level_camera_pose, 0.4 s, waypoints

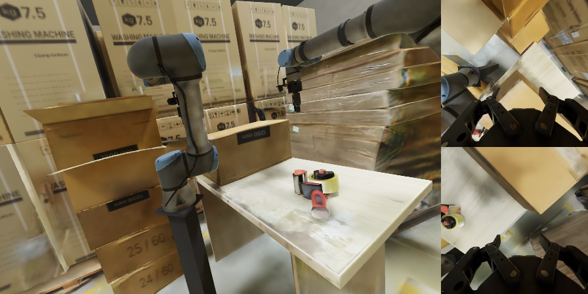R 446 75 1018, 0 100 -1, 29 1 96, 88. L -210 20 1078, 0 100 0, 29 0 96, 88. Camera 370, -4 19 98, 98 19 0
R611519504500600499529501596088 L448505520500600500529500596088

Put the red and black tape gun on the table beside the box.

R589528485500600500504500600088 L448505519500600500529500596088
